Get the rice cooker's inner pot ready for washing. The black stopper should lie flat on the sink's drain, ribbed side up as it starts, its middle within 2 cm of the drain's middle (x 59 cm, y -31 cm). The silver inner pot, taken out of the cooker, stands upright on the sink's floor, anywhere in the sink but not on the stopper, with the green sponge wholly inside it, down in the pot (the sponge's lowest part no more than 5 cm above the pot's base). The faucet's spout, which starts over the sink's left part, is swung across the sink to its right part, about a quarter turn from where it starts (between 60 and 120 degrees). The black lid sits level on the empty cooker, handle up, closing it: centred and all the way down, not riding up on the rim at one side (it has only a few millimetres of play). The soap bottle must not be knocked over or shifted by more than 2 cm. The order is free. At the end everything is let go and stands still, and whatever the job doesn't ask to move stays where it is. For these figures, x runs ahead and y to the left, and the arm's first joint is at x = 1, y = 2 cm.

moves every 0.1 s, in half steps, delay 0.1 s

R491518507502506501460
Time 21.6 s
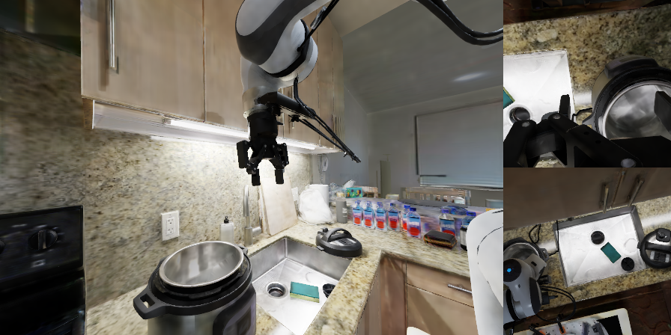C500 R512514344508600497422504437075e595453266

R480536514501512503460
R468556523502518504460
R459570529501522505465
R454578531501526505474
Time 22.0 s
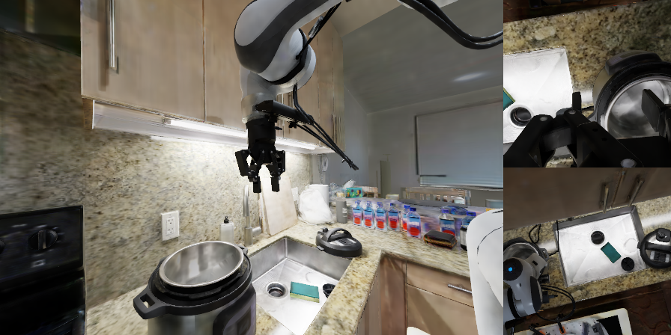C500 R510519346507600497420504441051e594452267

R451580531501528505482
R451580531501528505490
R453578532501528505500
R453576532503528507500
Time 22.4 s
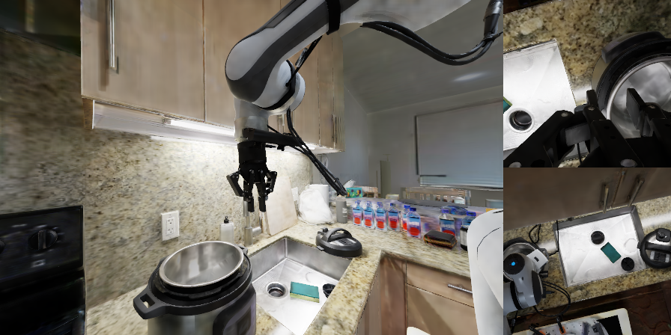C500 R504530350505600498413503451028e589451271

R455572532503528507500
R467554524501522505500
R472546520502518504500
R473538519502516504500
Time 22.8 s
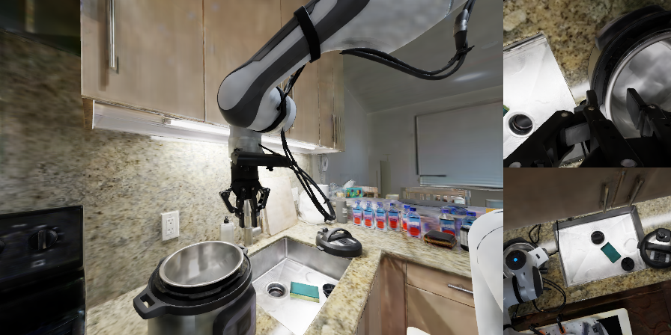C500 R498540354503600499408502460028e584449275

R474534517502516504500
R477532514501514503500
R481526512501512503500
R484522511501512503500
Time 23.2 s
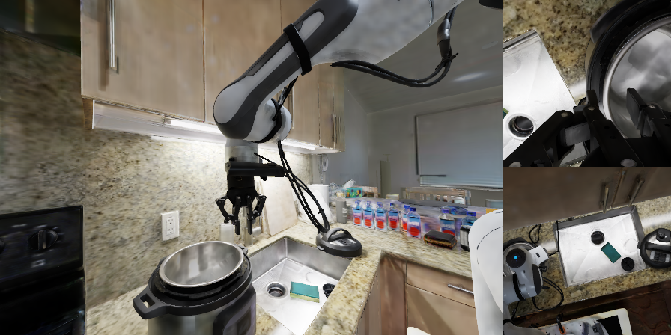C500 R495545356502600499406502465028e581449278

R486520512500510504500
R487518511500510504500
R487518511501510503500
R485520510501510503500
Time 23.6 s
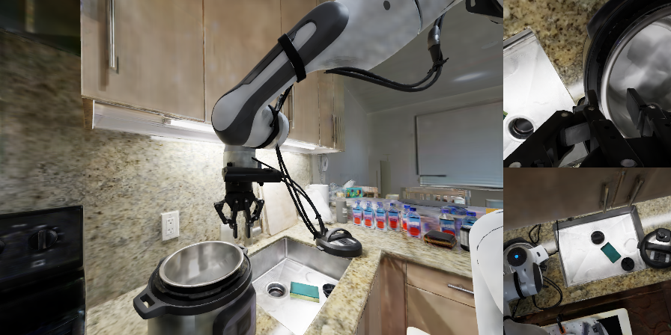C500 R494548357501600499405501469028e579448279

R489516507501508503500
R490510506501506503500
R494506506
R495502504
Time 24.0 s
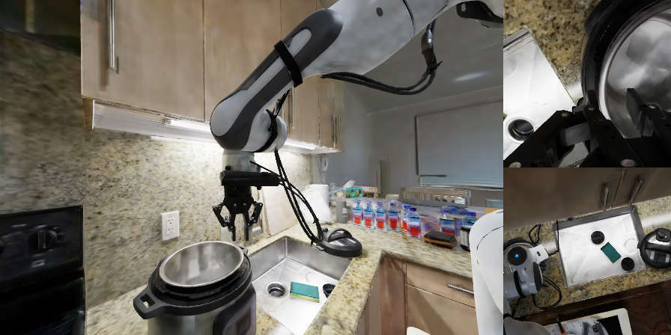C500 R493550358501600499404501470028e578448280

R495502504
R495502504
R496502502
hold
